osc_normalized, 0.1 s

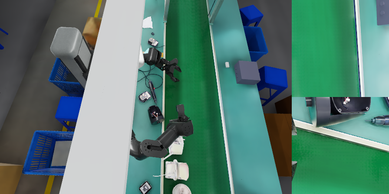R 414 -189 170, -12 35 -93, 97 25 -4, 38. L 481 223 138, 80 -14 -58, -17 -99 1, 92. Camera 214 -514 1368, -3 39 -92, 100 7 0

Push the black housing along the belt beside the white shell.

[-0.065, 0.064, -0.011, -0.001, 0.007, 0.035, 0.18, 0.000, 0.000, 0.000, 0.000, 0.000, 0.000, -1.00]
